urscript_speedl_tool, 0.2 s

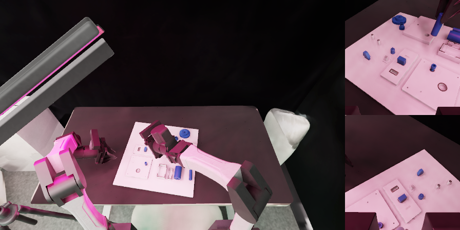R -92 746 423, -56 62 55, 70 -1 71, 13. L -296 806 428, 81 48 35, 40 0 -92, 28. Camera 882, -1 76 65, 100 1 0

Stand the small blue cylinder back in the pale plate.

speedl(in_tool([-0.029, 0.129, -0.034, -0.21, -0.04, 0.15]), a=5) # right
rq_move(255) # right
speedl(in_tool([0.000, 0.000, 0.000, 0.00, 0.00, 0.00]), a=5) # left
rq_move(157) # left
